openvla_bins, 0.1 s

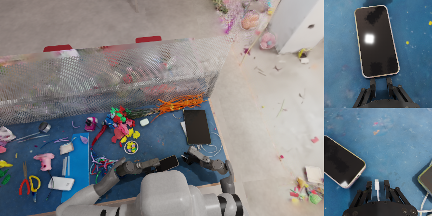R 144 303 1203, -66 -6 75, 50 -78 37, 24. L -55 382 1188, 55 26 80, 27 84 -46, 23. Camera 1249, -2 -44 -90

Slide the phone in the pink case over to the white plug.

128 128 128 128 128 128 83 130 126 129 130 128 127 78
